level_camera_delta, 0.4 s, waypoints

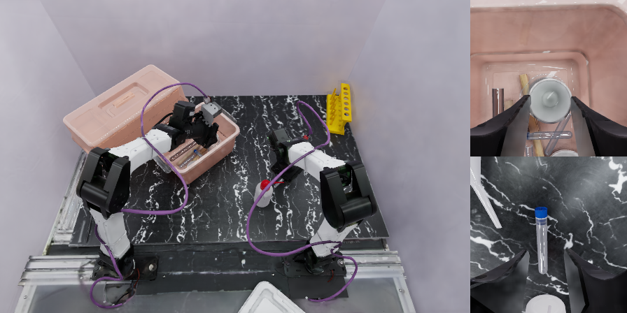R 203 861 464, 30 92 27, 69 -1 -73, 39. L -75 781 598, 61 57 54, 67 -1 -74, 44. Camera 897, 1 84 54, 100 -2 0

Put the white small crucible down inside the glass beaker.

R498528499497498499497 L497525501501499500489
